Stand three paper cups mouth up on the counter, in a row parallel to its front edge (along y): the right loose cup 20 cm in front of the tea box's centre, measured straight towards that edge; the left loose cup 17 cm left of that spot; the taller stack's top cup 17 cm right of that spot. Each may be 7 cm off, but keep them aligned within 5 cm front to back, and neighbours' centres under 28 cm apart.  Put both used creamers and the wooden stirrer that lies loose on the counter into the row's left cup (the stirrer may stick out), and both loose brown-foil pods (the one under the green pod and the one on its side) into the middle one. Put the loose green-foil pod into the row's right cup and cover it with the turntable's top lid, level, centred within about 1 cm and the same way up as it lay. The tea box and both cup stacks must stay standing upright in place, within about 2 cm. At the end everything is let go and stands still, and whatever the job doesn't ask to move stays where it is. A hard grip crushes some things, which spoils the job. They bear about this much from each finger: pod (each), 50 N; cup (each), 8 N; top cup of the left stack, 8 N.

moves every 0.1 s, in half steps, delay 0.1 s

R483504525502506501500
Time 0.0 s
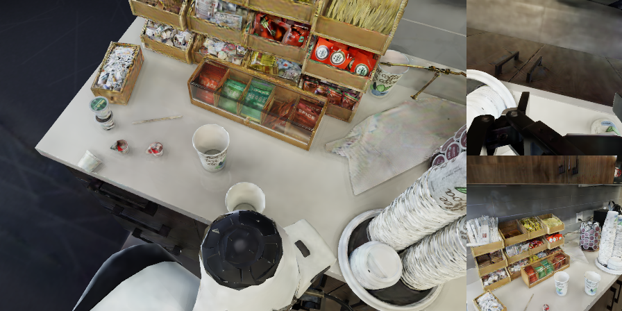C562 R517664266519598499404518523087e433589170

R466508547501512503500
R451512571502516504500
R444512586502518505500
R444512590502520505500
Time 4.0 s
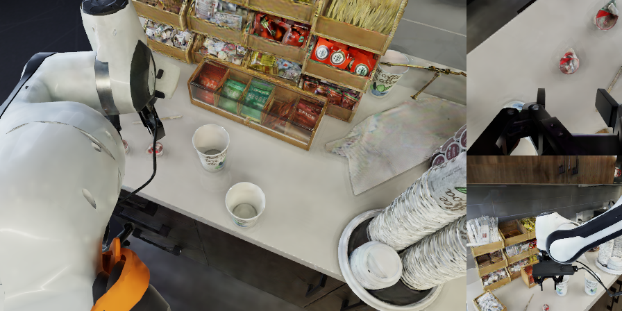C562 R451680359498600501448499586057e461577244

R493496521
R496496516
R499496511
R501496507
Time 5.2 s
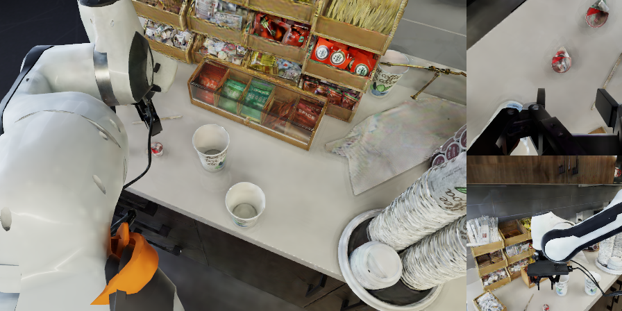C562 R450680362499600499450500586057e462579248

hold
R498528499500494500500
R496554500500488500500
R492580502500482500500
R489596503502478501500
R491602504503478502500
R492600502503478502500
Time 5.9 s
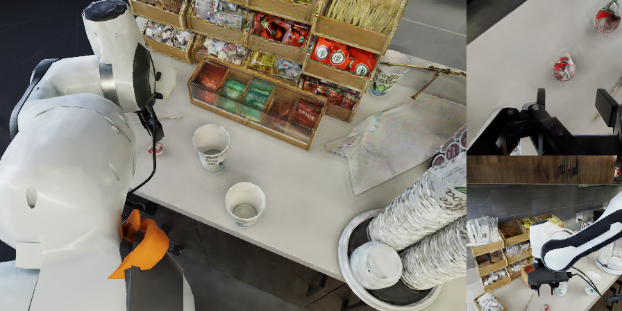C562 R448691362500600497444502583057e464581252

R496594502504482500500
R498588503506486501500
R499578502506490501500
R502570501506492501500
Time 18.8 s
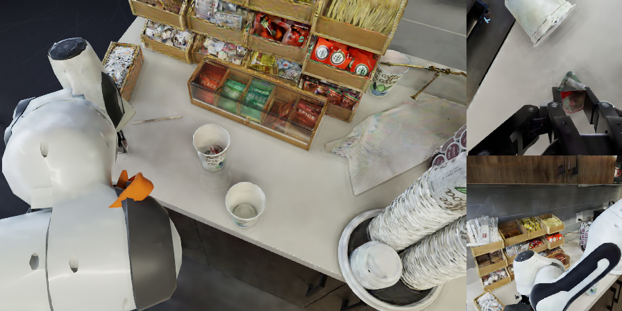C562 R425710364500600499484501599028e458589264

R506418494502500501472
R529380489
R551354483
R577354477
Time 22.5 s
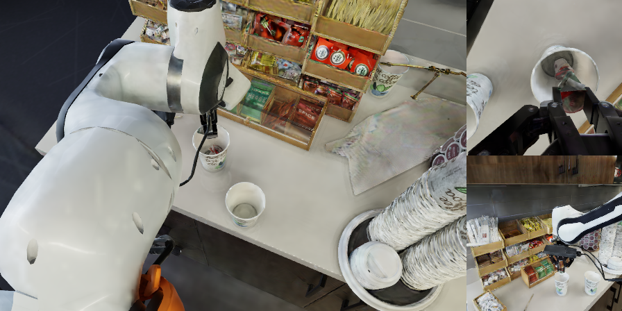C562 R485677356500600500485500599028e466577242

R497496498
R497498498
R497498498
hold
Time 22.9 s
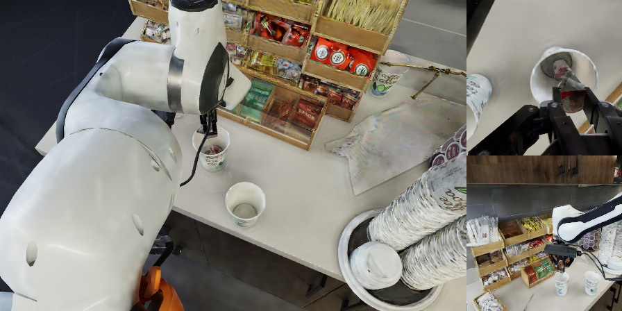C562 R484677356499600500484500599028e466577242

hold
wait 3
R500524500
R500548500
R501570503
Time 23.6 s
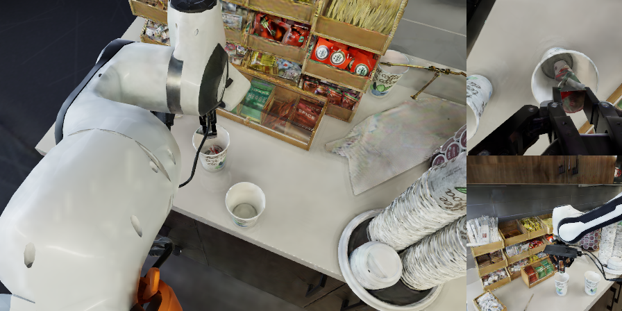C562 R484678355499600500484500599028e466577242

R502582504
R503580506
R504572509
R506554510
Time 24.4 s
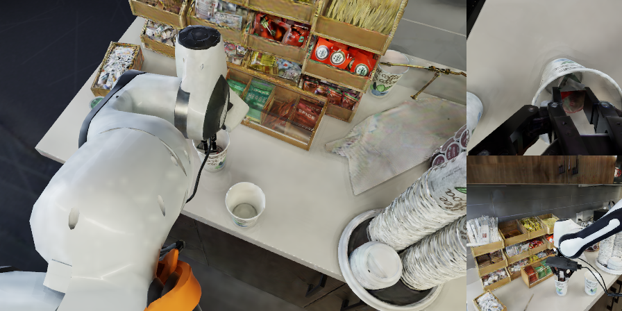C562 R483693355497600500484499599035e468579246

R509508508
R509486508
R509462508
R508440507
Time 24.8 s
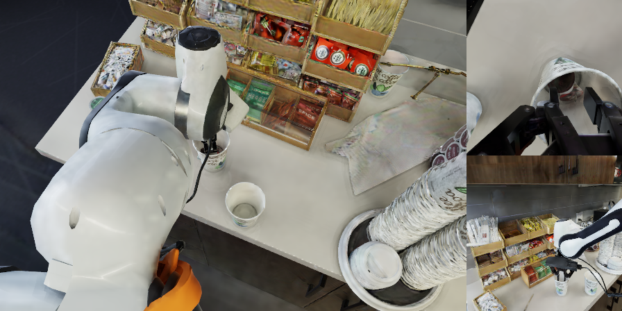C562 R483692355497600501484498599034e467578245

R507420504
R515414497495502504500
R522414494495504513500
R537432491496506532540
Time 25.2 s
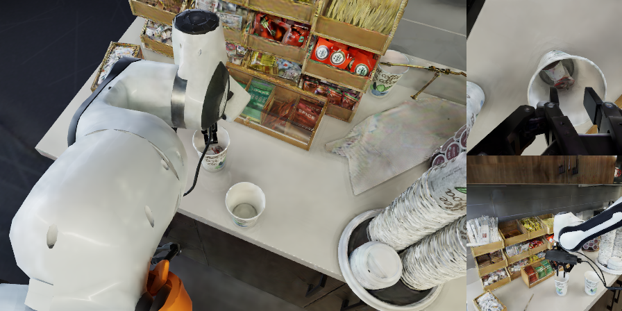C562 R484683356498600502485498599034e467577243

R552450490496508544540
R562470492497508554540
R565484495498508556540
R556498502497508558531
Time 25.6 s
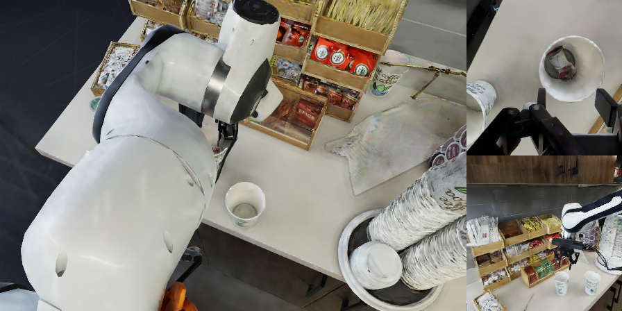C562 R493675352475597503492495600066e471578242

R548506509497508558521
R538516515497508558512
R530520517498506561500
R522528517498506561500
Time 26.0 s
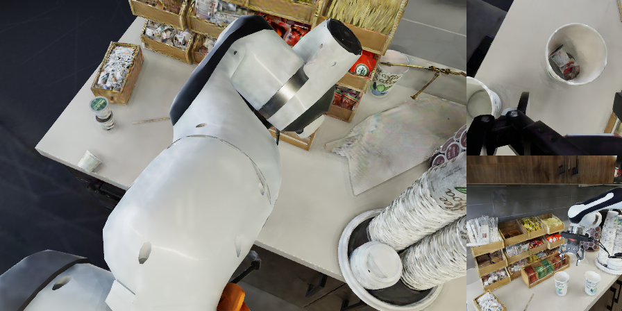C562 R500677351449586506500494600088e479582246

R517532519499506559500
R510542519499508559500
R501548519500508560500
R495550518500506557500
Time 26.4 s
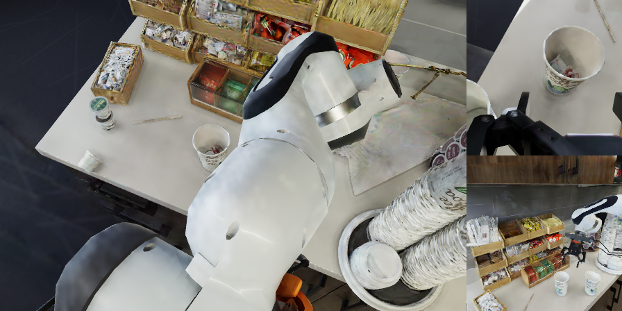C562 R502682351429570509507494600088e489588251

R493546517501506551500
R492538518500504544500
R495522518499500530500
R496514516500500525500
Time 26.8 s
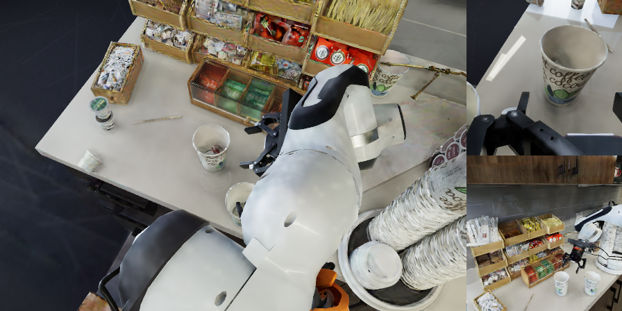C562 R501691351415550514514496599088e498596256

R496508516499500522500
R495506513501500523500
R496510511501500523500
R497514510501500523500
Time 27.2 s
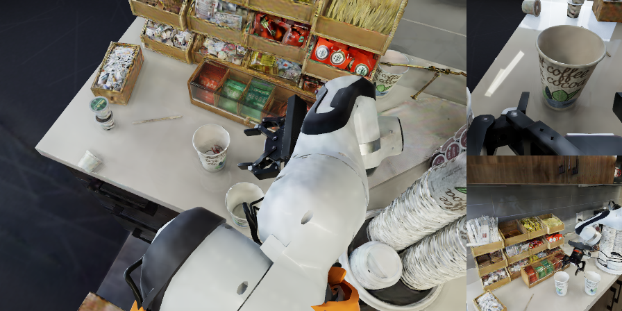C562 R500693352411543516516497599088e501600258

R498516508499500522500
R498512508500498521500
R500506509499498513500
R500500509501496510500
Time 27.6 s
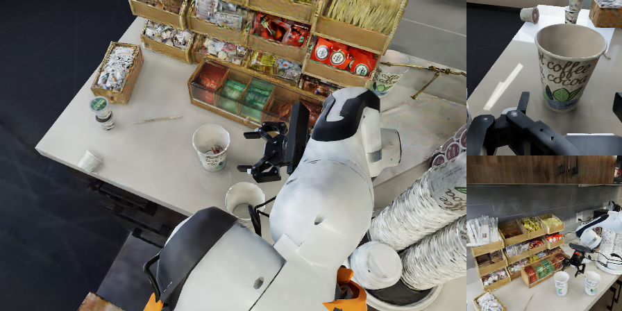C562 R500696352408536517518499598088e504603259

R500494509501496507500
R500492509499496506500
R501494507499496506500
R501498507499498506500
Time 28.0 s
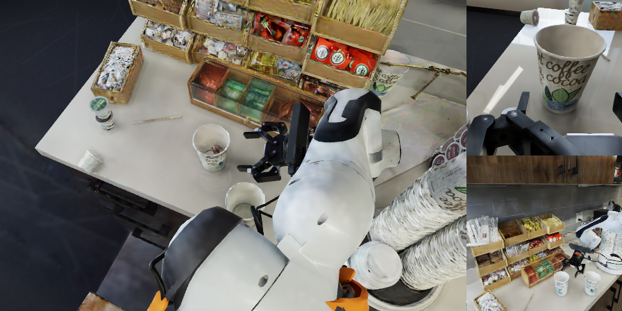C562 R500695353408535516517498599088e505604259

R502502505
R501502503
hold
hold
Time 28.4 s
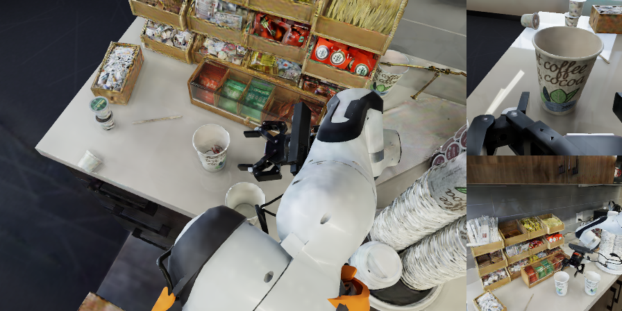C562 R500695353407533515516498599088e506606260

hold
hold
hold
hold
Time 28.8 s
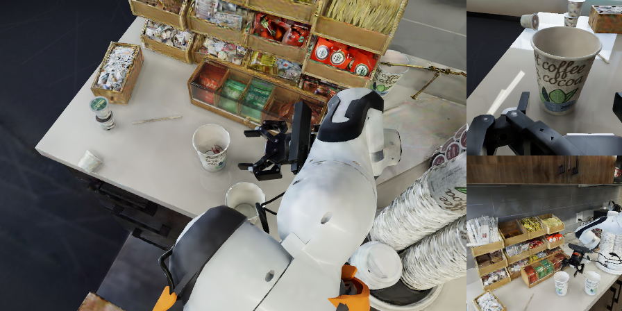C562 R500695354407533515516499599088e506607261

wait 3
R476508502
R453516506
R435524509
R428532510
R428536510499502493500
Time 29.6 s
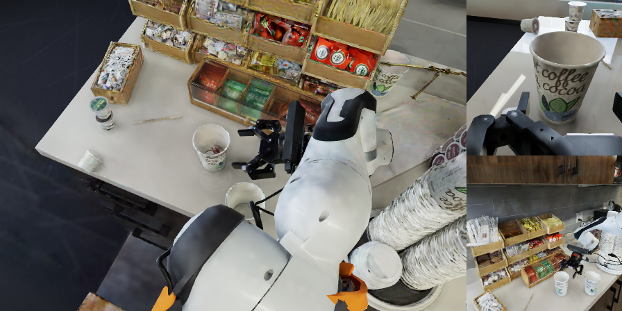C562 R495696355406530515516500599088e505607261

R430534506499502493500
R438530504502502492500
R446526502502502492500
R462522499502502492500
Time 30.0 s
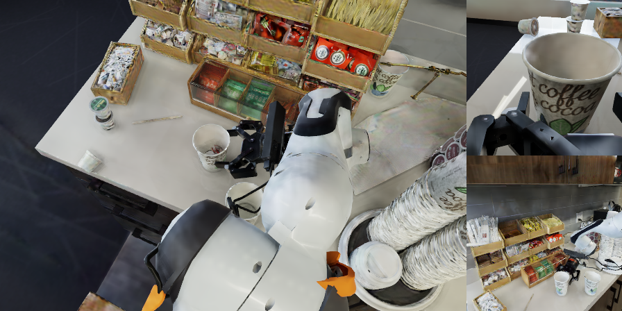C562 R484700357406530514515501599088e503606263

R471520498504502493500
R481516496505502491490
R489514496505502491490
R493512496505502491493
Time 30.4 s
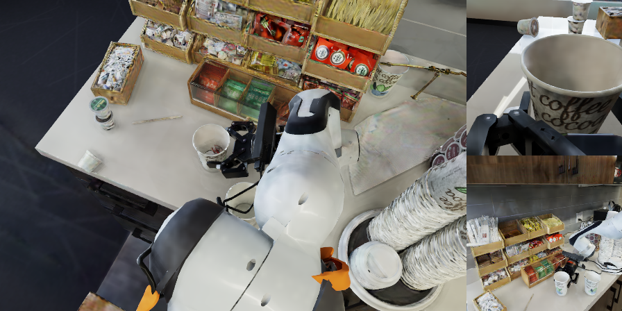C562 R481701357406530514516501599081e502605263

R493512496504500493500
R495512497502500492500
R495510497501500494500
R495492497
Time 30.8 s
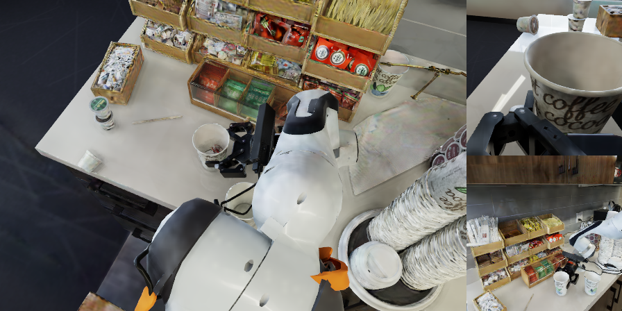C562 R480702357406532515516500599077e501604263

R499472497
R502456497
R504446498
R503442495
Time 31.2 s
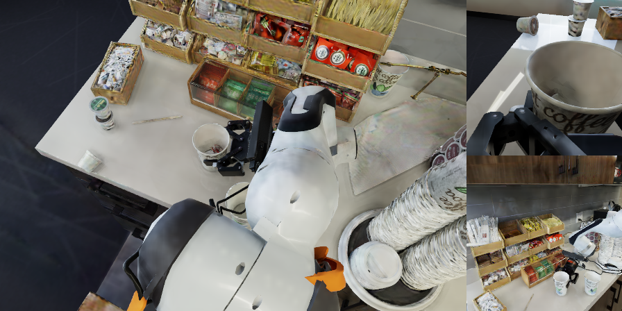C562 R480698357407533516516498599077e499602262

R501440494
R500456491
R500472491495500504500
R500486491494500506500
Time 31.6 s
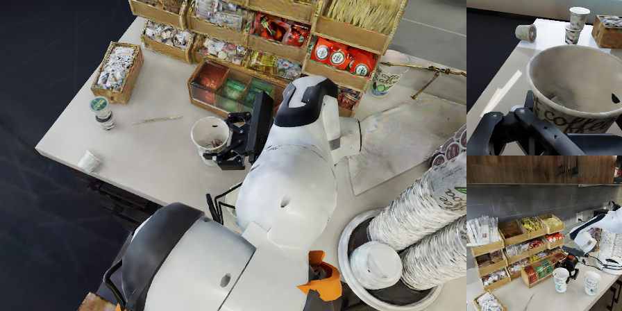C562 R480691357408535516516497599077e497598259

R502492492494500506500
R501494494494500506500
R503492495494500506500
R502492497497498505500
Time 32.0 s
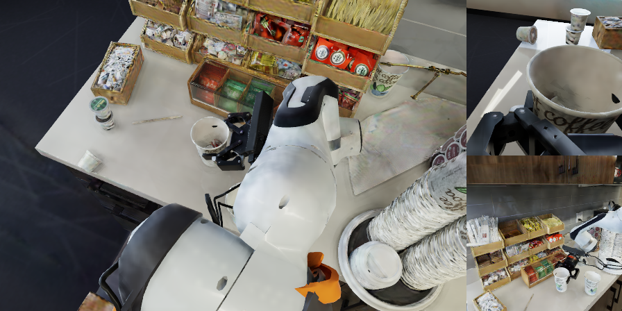C562 R480691357408535516517498599077e496597259

R503494499
R503496502
R504498505
R506498506
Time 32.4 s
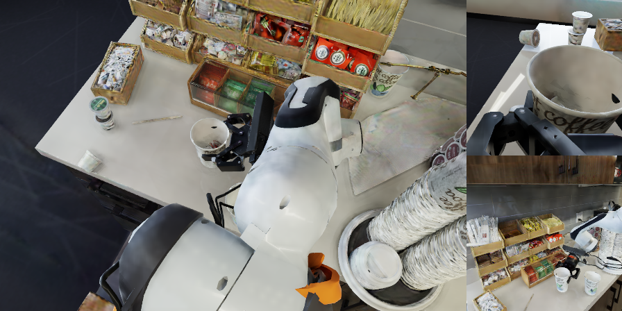C562 R480690356407534515516499599077e496597259

R506500506
R504502505
R502504504
R501506503
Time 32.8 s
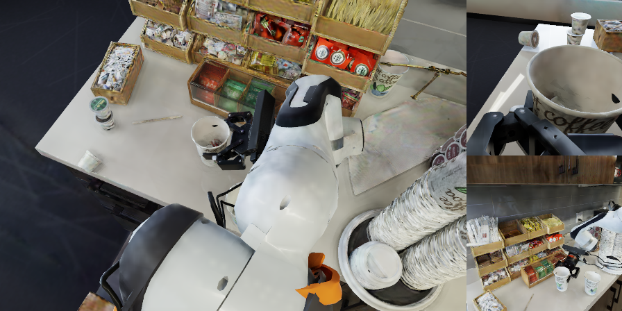C562 R480689356407534516516499599077e497597259

R500506500
hold
hold
hold
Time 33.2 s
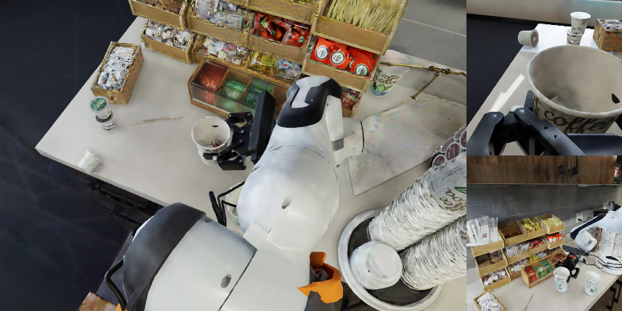C562 R480690357407533516516499599077e497598259

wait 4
R472500509
R444500521
R419500532
R433506529
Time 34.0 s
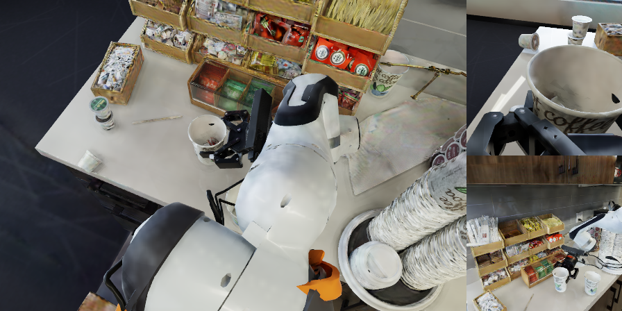C562 R475689358406532514514498599077e496598260

R427510532498506496500
R424512533498508496500
R415510537498508496500
R435510525498508496500
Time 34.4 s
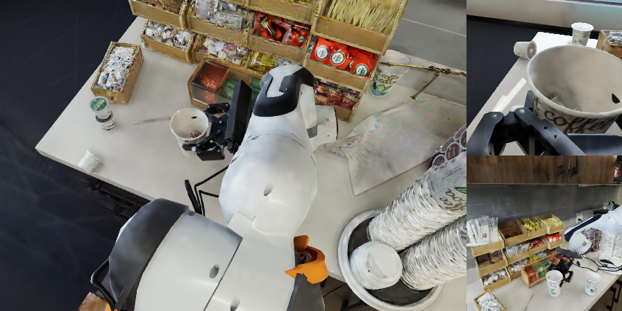C562 R464689363406532513513498599077e493598262

R432512526498508496500
R438514524498508496500
R438514524498508496500
R450514520498508496500
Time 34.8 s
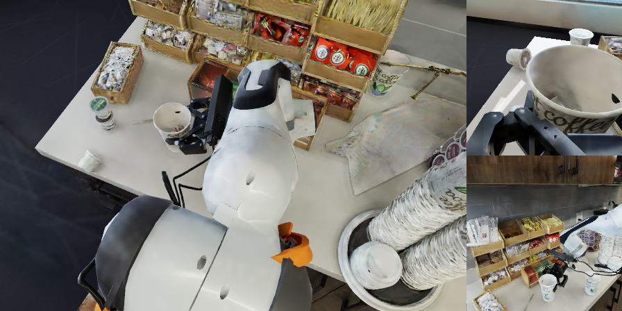C562 R456690367406532513513498599077e491598264

R464526514498508496500
R478534510498508496500
R487536506497508498500
R492538507498508499500
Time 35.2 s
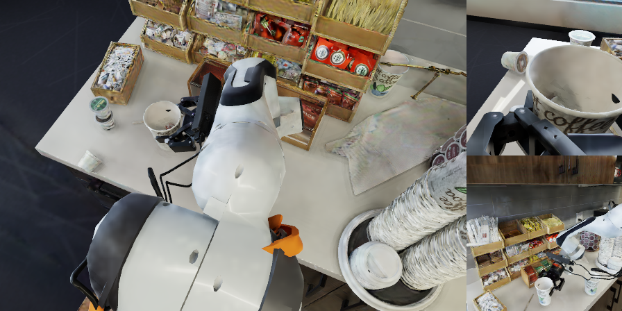C562 R451691368406533513513499599077e489598265

R493538505499506497500
R494536506499506497500
R494534506502506497500
R493528508502506497500
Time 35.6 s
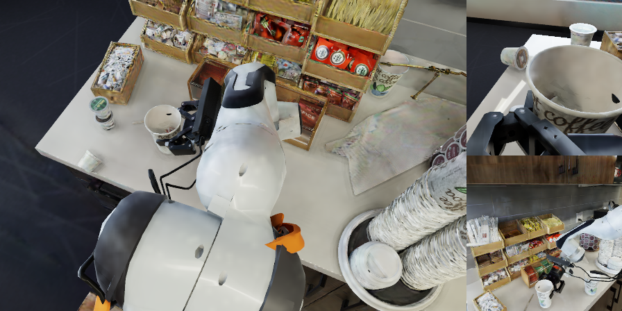C562 R451695368406532513514501599077e490600266

R493528508502504497500
R493528508502504497500
R493526508502504497500
R495522509503504495500
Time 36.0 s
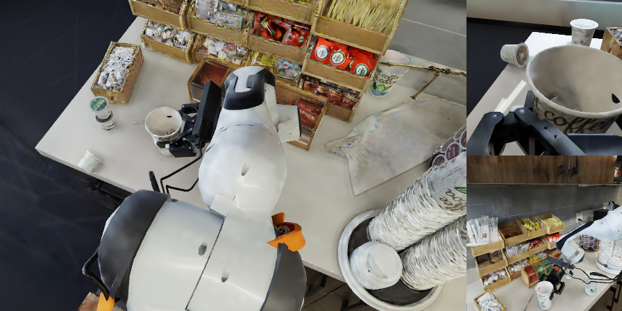C562 R451697368406532513514501599077e491601267

R495518509503504495500
R497516510503504495500
R497514510503504495500
R497514510503504495500
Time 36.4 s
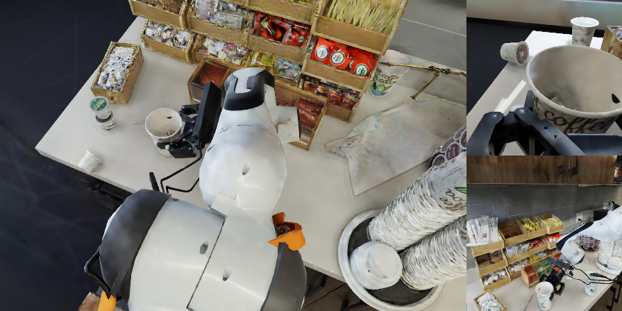C562 R450698368406532513514501599077e490601267

R495512509502504497500
R496510502
R498506499
R502504497
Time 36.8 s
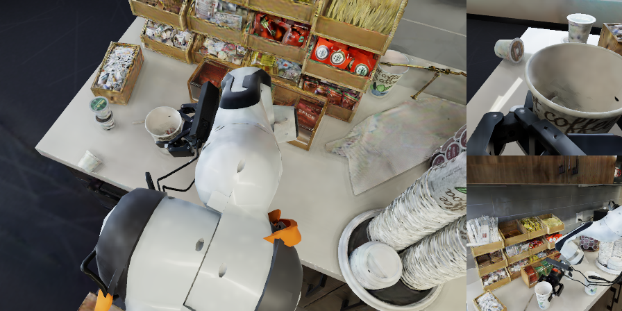C562 R450699370407533515516499599077e490601268

R503502495
R502500497
R500498496
R499496497
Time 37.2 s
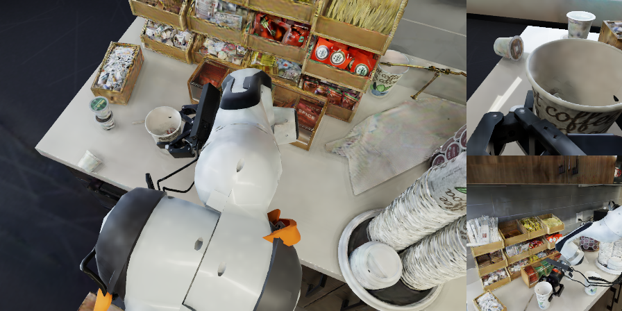C562 R450700369407534515516499599077e490601268

R499496497
R498496499
R498496499
R499496497
R499496497
R499496497500500500510
R499496497500500500510
R498496499500500500507
R498496499
hold
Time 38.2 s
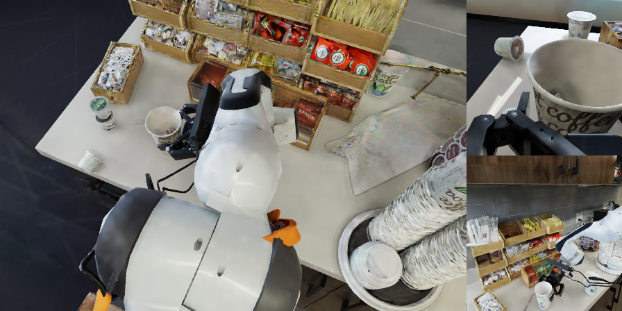C562 R450700369407534515516499599087e489601268

hold
hold
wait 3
R540472495
R579444487
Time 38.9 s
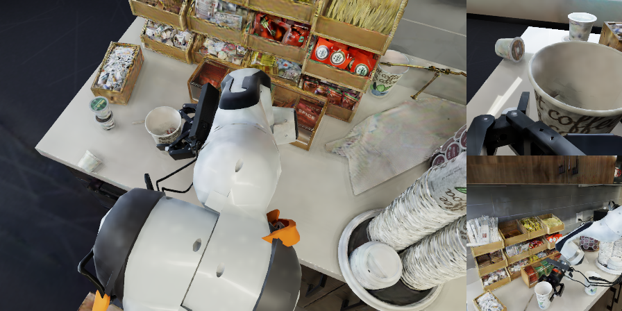C562 R450699369407534515516499599087e490600267

R612418476498500495500
R633402465497498489500
R620410451493498471500
R599424443491496458500
